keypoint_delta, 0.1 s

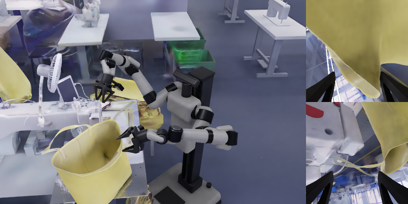R -269 770 1149, -31 80 -52, 66 -21 -72, 62. L -144 855 908, -92 39 -3, 38 87 -30, 62. Base. Camera 1517, 0 56 83, 100 0 0

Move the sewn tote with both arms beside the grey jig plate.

R500500500503499496497501503 L500500500 B509504506
